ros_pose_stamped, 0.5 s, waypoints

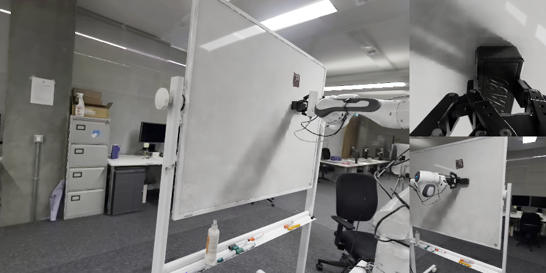R 546 -186 757, 97 -23 -2, 2 1 100, 44. Camera -123 1055 577, 78 -63 -5, -62 -78 12
pose: {position: {x: 0.5456, y: -0.1862, z: 0.7570}, orientation: {x: 0.557, y: 0.445, z: 0.432, w: 0.552}}
gripper: {position: 0.0442}

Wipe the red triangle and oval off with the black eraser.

pose: {position: {x: 0.5389, y: -0.1918, z: 0.6817}, orientation: {x: 0.557, y: 0.446, z: 0.439, w: 0.545}}
gripper: {position: 0.0048}
